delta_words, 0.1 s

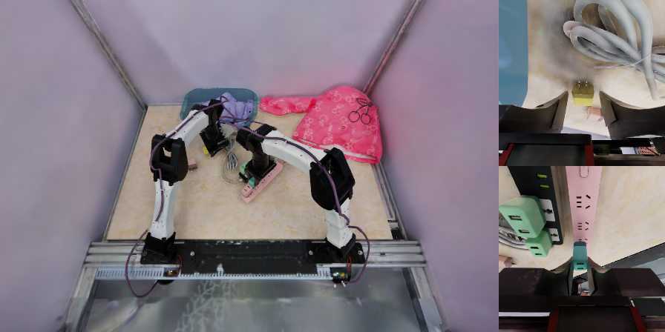R -5 772 368, 2 100 0, 72 -1 -69, 27. L -210 834 566, 2 99 11, 46 9 -88, 65. Camera 856, -3 87 49, 100 3 0

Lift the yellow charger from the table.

R right 0 close 15 L right 2 down 3 away 4 tipaway 1 open 1
